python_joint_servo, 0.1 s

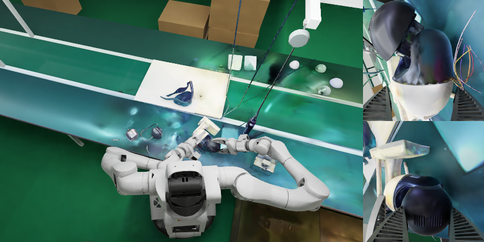R joints -152 -71 52 -118 162 -35 -26, 314 -232 116, 34 61 -72, -63 -42 -66, 78. L joints 25 38 110 -135 77 55 -51, 386 -127 97, 62 -51 -60, -25 59 -77, 118. Camera -195 17 1368, 49 -2 -87, -6 -100 -1
right.servo_j([-2.652, -1.245, 0.904, -2.064, 2.827, -0.604, -0.461])
right.gripper.move(0.078)
left.servo_j([0.440, 0.670, 1.919, -2.357, 1.348, 0.965, -0.882])
left.gripper.move(0.118)

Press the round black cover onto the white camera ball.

right.servo_j([-2.645, -1.262, 0.887, -2.062, 2.822, -0.587, -0.442])
right.gripper.move(0.070)
left.servo_j([0.442, 0.660, 1.910, -2.342, 1.326, 0.958, -0.872])
left.gripper.move(0.120)
